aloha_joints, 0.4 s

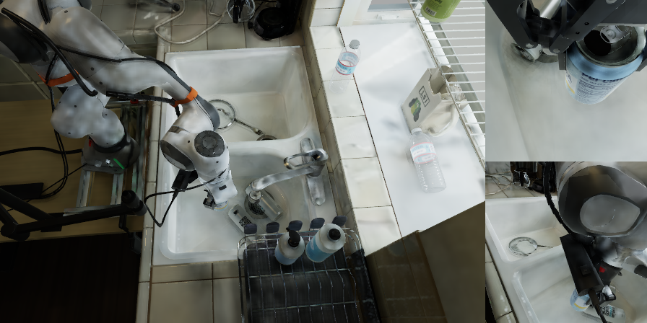R joints -21 -3 -15 -146 -1 143 -11, 368 -257 -31, -1 2 -100, -40 -92 -2, 66. Camera 418 -627 931, 4 45 -89, 100 -9 0
[-0.360, -0.055, -0.254, -2.540, -0.016, 2.487, -0.193, 0.75]

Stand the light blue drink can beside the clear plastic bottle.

[-0.367, -0.086, -0.257, -2.549, -0.049, 2.439, -0.183, 0.75]
